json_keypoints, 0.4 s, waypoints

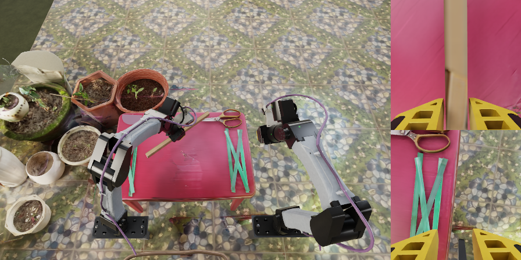R 307 -252 203, 43 8 -90, 14 -99 -2, 25. L 388 89 64, 24 -29 -93, -78 -62 0, 17. Camera -92 9 995, 47 1 -88, -1 -100 -1
{"right": {"points": [255.5, -262.2, 311.4, 303.3, -229.9, 203.8, 309.8, -274.6, 202.8]}, "left": {"points": [359.6, 124.0, 175.6, 373.6, 77.2, 64.4, 402.7, 100.4, 64.5]}}

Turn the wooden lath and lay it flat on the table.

{"right": {"points": [279.2, -213.1, 251.6, 330.6, -178.3, 146.4, 339.1, -222.7, 145.6]}, "left": {"points": [408.1, 136.4, 172.4, 411.8, 87.9, 62.3, 431.0, 93.4, 62.3]}}
